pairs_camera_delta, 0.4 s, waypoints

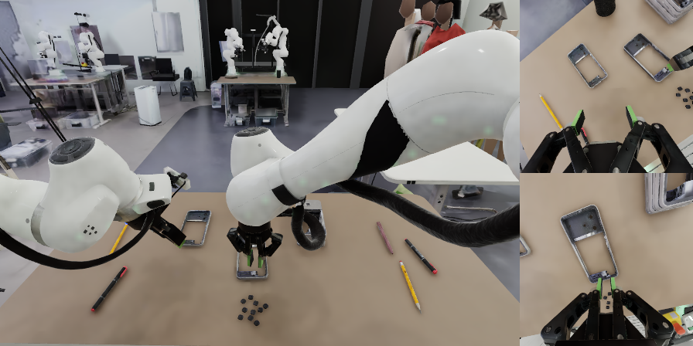R -11 220 737, 1 88 47, 97 9 -21, 16. L -227 157 730, 19 57 80, 84 33 -43, 81. Camera 585, 0 -89 -46

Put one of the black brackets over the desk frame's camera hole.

R: position x=-36 y=+65 z=-114 rotation rx=-0.2 ry=+19.7 rz=+11.4 grip=-1
